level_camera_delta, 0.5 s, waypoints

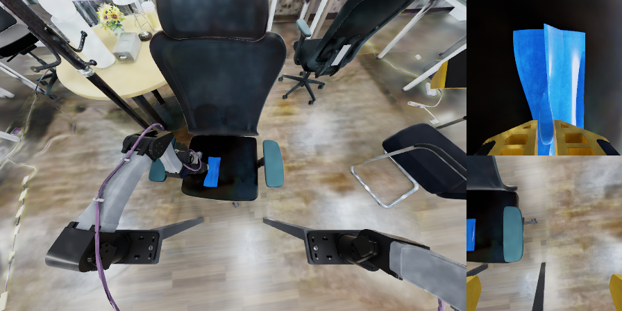R 356 135 173, 0 89 45, 100 2 -2, 93. L -175 808 251, 59 75 32, 80 -59 -8, 7. Camera 848, 0 93 38, 100 0 0

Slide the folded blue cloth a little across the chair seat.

R500500500 L499502498499500501497
